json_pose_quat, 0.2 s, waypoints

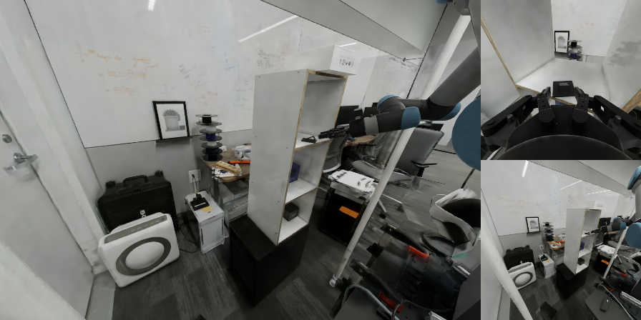R 571 -203 42, 85 38 -38, 41 -91 0, 52. Camera 168 511 216, 78 -48 -40, -52 -85 2
{"arm": {"position": [0.571, -0.203, 0.042], "rotation": [0.116, -0.812, -0.172, -0.546], "gripper": 0.052}}

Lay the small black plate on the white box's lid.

{"arm": {"position": [0.580, -0.204, 0.038], "rotation": [0.130, -0.808, -0.190, -0.543]}}
